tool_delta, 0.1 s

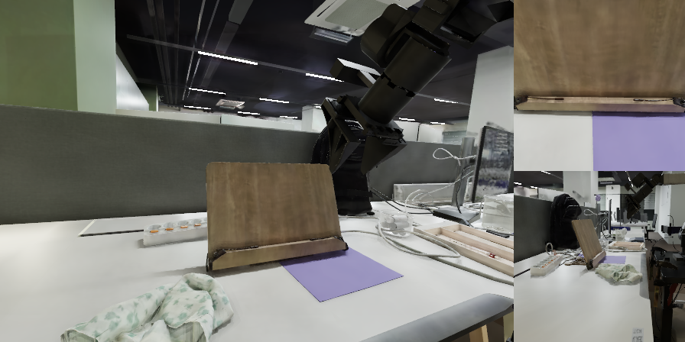R 173 24 385, -29 70 65, 92 2 39, 74. Camera 292, 0 10 100, 100 -5 0

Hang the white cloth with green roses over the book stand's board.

R494482515507496498500
